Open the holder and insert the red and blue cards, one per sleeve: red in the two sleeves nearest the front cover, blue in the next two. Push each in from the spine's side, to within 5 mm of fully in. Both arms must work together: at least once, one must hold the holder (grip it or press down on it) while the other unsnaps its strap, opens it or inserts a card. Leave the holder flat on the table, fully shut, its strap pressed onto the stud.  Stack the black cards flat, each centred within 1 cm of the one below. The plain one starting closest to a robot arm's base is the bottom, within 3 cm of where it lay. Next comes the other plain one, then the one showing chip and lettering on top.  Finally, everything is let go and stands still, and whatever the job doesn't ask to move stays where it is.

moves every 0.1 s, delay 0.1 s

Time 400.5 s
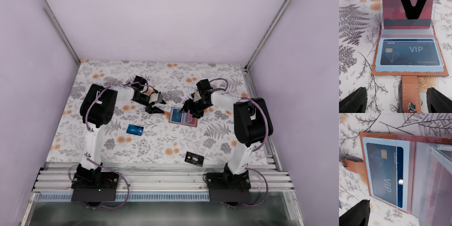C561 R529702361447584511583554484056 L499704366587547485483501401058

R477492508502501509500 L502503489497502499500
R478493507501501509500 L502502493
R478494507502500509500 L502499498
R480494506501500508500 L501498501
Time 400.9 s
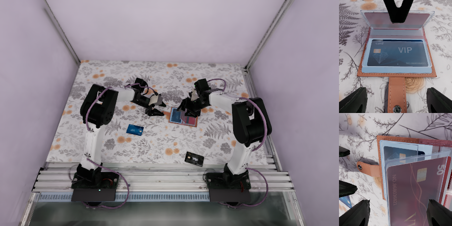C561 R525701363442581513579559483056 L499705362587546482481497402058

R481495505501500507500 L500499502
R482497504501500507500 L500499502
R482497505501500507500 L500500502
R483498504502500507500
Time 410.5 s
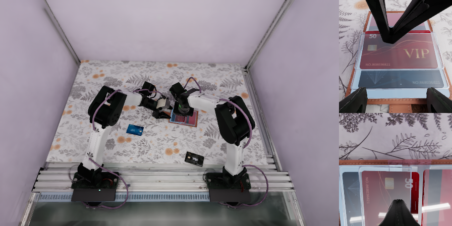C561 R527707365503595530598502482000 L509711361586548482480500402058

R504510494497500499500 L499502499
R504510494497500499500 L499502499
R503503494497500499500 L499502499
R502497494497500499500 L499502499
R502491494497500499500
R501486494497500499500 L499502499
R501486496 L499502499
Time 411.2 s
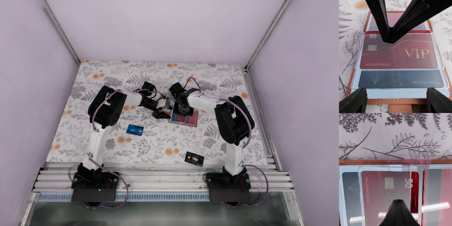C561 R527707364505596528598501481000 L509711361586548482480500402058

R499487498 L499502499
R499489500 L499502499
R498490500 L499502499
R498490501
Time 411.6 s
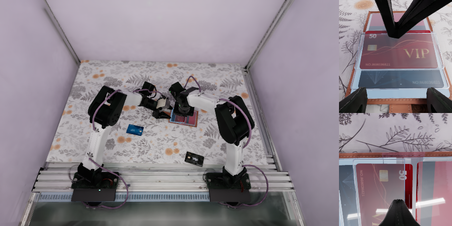C561 R528706363506596526598499481000 L509711361586548482480500402058

R498490502 L499502499
R497490502 L499502499
R497490502 L499502499
R498491502 L499502499
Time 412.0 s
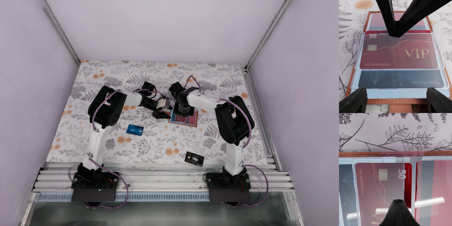C561 R528705363506597525598498481000 L509711361586548482480500402058

R498492501 L499502499
R498493501
R499494502 L499502499
R499497501 L499502499
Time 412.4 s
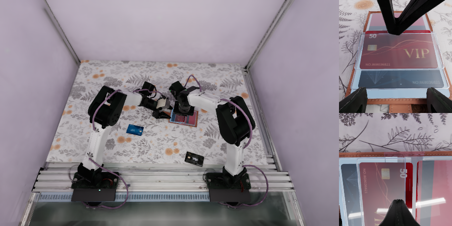C561 R527704363505596526598500481000 L509711361586548482480500402058

hold
L499502499
L499502499
R501501499497499505540 L499502499
R502500498494498511540 L499502499
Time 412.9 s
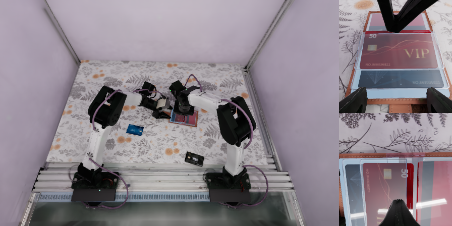C561 R527703363504596527598501481006 L509711361586548482480500402058

R503500498492498516530 L499502499
R506500498491498518500 L499502499
R507503497490497519500 L499502499
R505506494489496519500 L499502499
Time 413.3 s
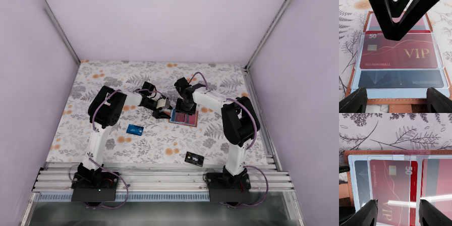C561 R527701364491597521597513481041 L509711361586548482480500402058

R502507492489495520500 L499502499
R501505492489495521500 L499502499
R500505493492495516500 L499502499
R499505494495496510500 L499502499
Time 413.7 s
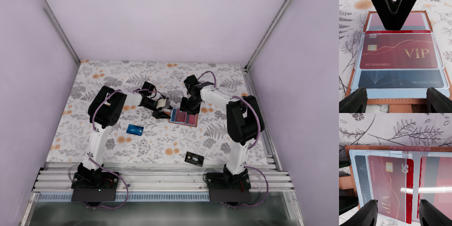C561 R529702363474596512594528480041 L509711361586548482480500402058

R499507493497497505500
R500508494498498503500 L499502499
R502511495498498502500
R502513496 L499502499
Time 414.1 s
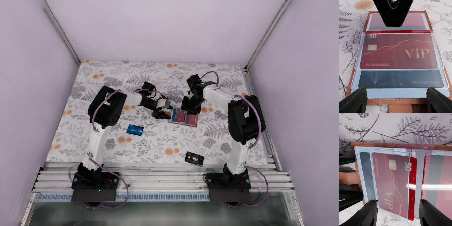C561 R529702363468594509592533481041 L509711361586548482480500402058

R501514497 L499502499
R499515499 L499502499
R500517499
R500518500 L499502499
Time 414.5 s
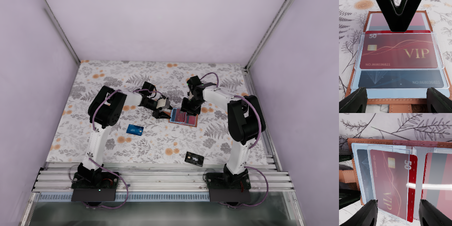C561 R529703362467594509592534482041 L509711361586548482480500402058

R501517499
R502516499 L499502499
R502516498 L499502499
R503516497497500500500
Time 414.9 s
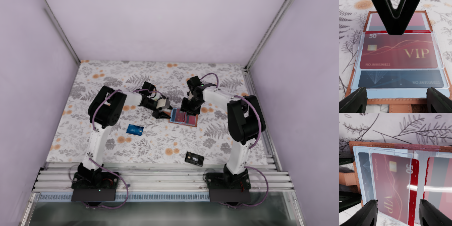C561 R528703363467594511592535482041 L509711361586548482480500402058

R502516496497500499500
R503516496497500499500 L499502499
R502514497497500499500 L499502499
R502509499 L499502499
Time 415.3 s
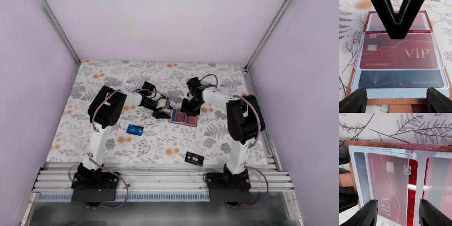C561 R528706362467594509592534482041 L509711361586548482480500402058

R500504500
L499502499
hold
L499502499
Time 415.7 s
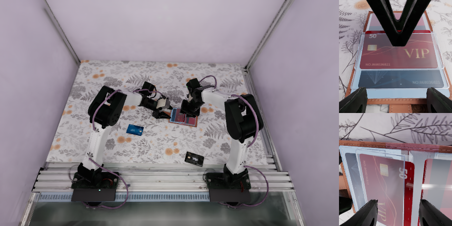C561 R528707362467594508592534482041 L509711361586548482480500402058

hold
R497499500 L499502499
R495500500
R492499501
R491500502 L499502499
R489500503 L499502499
R487499504500500498500
R486499504 L499502499
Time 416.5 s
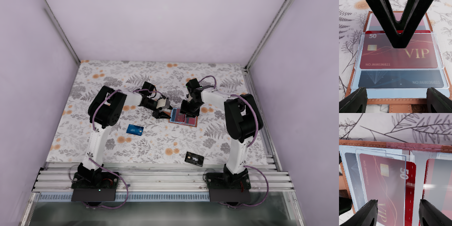C561 R528708362467594508592534482041 L509711361586548482480500402058

R487499505500501496500
R491499504499502495500
R492498505500502493500 L499502499
R493498505499502492500 L499502499
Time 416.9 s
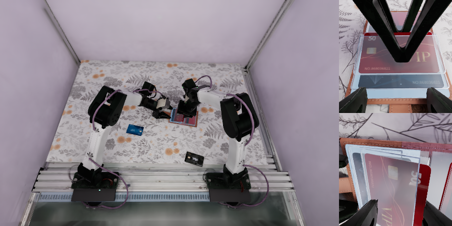C561 R524709362468595506593533483041 L509711361586548482480500402058

R494499504499502491500
R494499504499502490500 L499502499
R495500504500502490500 L499502499
R496499504500502493500
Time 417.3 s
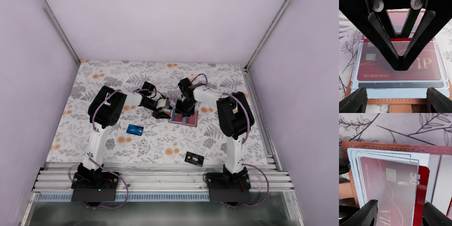C561 R523710363475597504595526482041 L509711361586548482480500402058

R496499503501502495500
R496498504501502497500
R496498503501502498500
R496498503
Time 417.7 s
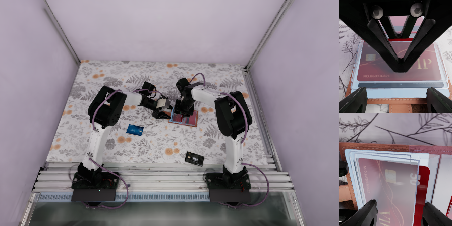C561 R523710363478598504596522482041 L509711361586548482480500402058

R495498503 L499502499
R496498503
R496498503 L499502499
R497498503 L499502499
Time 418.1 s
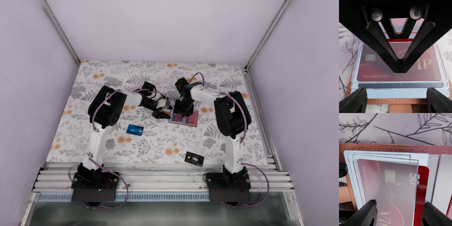C561 R522710363480598504596520481041 L509711361586548482480500402058

R497498503 L499502499
R497499503 L499502499
R497499503
R497499503 L499502499
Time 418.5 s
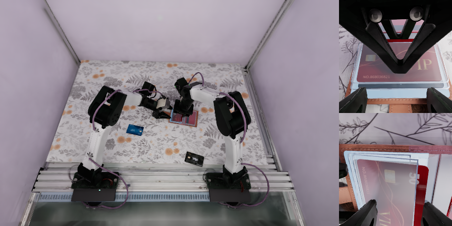C561 R522710363481598504596519480042 L509711361586548482480500402058

R497498503
R497498503 L499502499
R497499503
R497499503 L499502499
R497499503
R497499503
R498499503
R500498502
R502497502
R505497501
R507496501
R508492500 L500502499
R509488500 L499502499
R511483500
R512479499 L499502499
R512479499
R510479498
R510480498
R511481498
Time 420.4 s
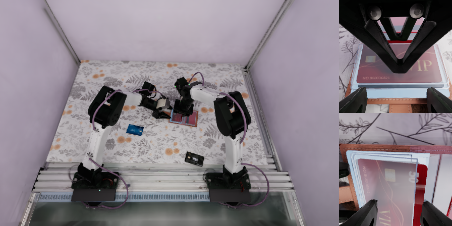C561 R522709363481598504596520480042 L509711361586548482480499402058

R511481498
R511481498
R510483497 L500502499
R508490495
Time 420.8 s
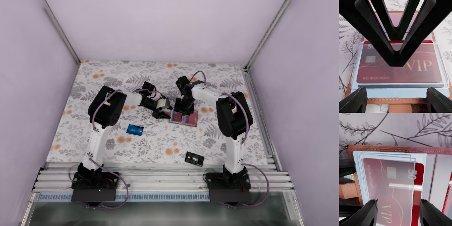C561 R523705364479597507596522481042 L509711361586548482480499402058

R508502492497499497500
R507510491495500496500
R506511493496500497500
R505511495497500497500
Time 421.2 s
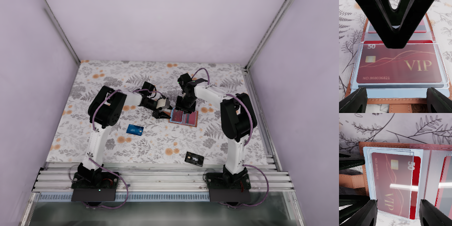C561 R524702364478597507596523482042 L509711361586548482480499402058

R503510497498500498500
R503510497
R503509498
R502508497
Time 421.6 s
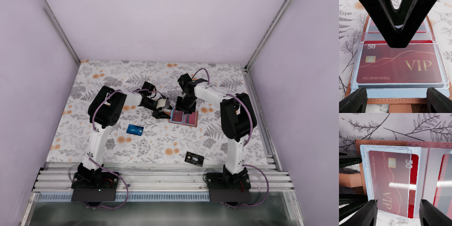C561 R524702363478597506596522482042 L509711361586548482480499402058

R502506498
R501503499
hold
hold
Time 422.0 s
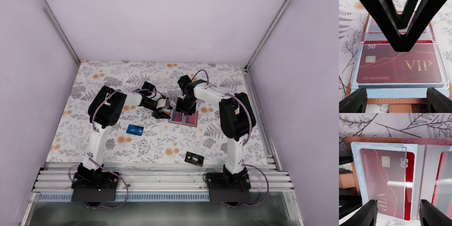C561 R524704362479598504596521482042 L509711361586548482480499402058

hold
hold
hold
hold
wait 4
